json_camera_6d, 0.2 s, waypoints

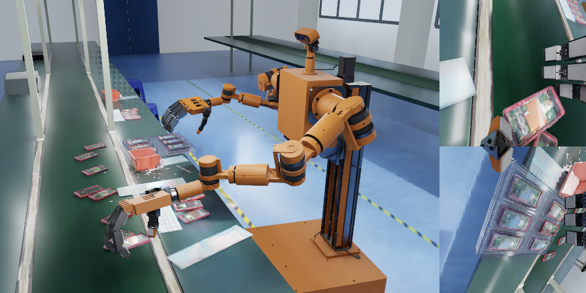R -175 -102 2442, -6 85 53, 97 18 -17, 114, tips -129 -30 147, -227 -163 111, -205 -196 107, -177 -221 95. L -263 317 1444, 26 93 27, -33 34 -88, 87, tips -128 44 141, -197 161 110, -150 173 126, -122 195 114. Base. Camera 872, 0 -94 -34
{"right": {"position": [-0.175, -0.102, 2.442], "rotation": [0.241, -0.502, 0.831, 0.969, 0.177, -0.175], "gripper": 0.114, "thumb": [-0.129, -0.030, 0.147], "index": [-0.227, -0.163, 0.111], "middle": [-0.205, -0.196, 0.107], "ring": [-0.177, -0.221, 0.095]}, "left": {"position": [-0.263, 0.317, 1.444], "rotation": [0.907, -0.140, -0.397, -0.332, 0.344, -0.878], "gripper": 0.087, "thumb": [-0.128, 0.044, 0.141], "index": [-0.197, 0.161, 0.110], "middle": [-0.150, 0.173, 0.126], "ring": [-0.122, 0.195, 0.114]}, "base": [0.000, 0.000, 0.000]}

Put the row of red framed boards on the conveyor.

{"right": {"position": [-0.176, -0.102, 2.442], "rotation": [0.242, -0.502, 0.831, 0.969, 0.177, -0.175], "gripper": 0.114, "thumb": [-0.129, -0.030, 0.147], "index": [-0.226, -0.162, 0.111], "middle": [-0.204, -0.195, 0.108], "ring": [-0.176, -0.221, 0.095]}, "left": {"position": [-0.279, 0.337, 1.442], "rotation": [0.910, -0.136, -0.391, -0.324, 0.353, -0.878], "gripper": 0.085, "thumb": [-0.128, 0.045, 0.140], "index": [-0.197, 0.161, 0.110], "middle": [-0.149, 0.172, 0.126], "ring": [-0.122, 0.195, 0.114]}, "base": [0.000, 0.000, 0.000]}
